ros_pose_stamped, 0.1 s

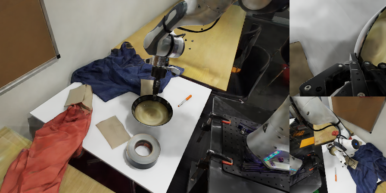R 501 -141 90, -8 48 -87, -13 86 49, 4. Camera 409 520 731, 15 -71 -69, -95 -29 9
pose: {position: {x: 0.5005, y: -0.1411, z: 0.0900}, orientation: {x: 0.074, y: -0.965, z: -0.251, w: 0.021}}
gripper: {position: 0.0039}

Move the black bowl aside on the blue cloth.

pose: {position: {x: 0.4558, y: -0.1471, z: 0.1144}, orientation: {x: 0.082, y: -0.960, z: -0.266, w: 0.022}}
gripper: {position: 0.0002}
